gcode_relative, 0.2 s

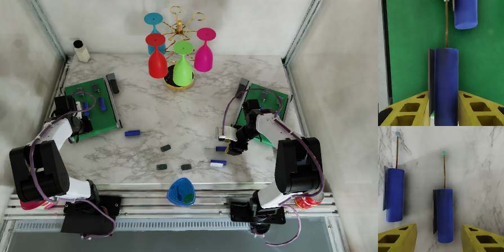R 247 -195 56, -2 43 -90, 100 2 -1, 40. L 297 402 56, 44 15 -89, 37 -93 3, 22. Camera -175 -30 946, 49 0 -87, 4 -100 3

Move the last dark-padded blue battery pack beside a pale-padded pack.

T1 G91 G1 X0.0 Y0.0 Z0.0 A0.0 B0.0 C0.0 S39.8
T2 G91 G1 X0.3 Y-0.1 Z-0.2 A0.1 B-0.2 C0.0 S0.0
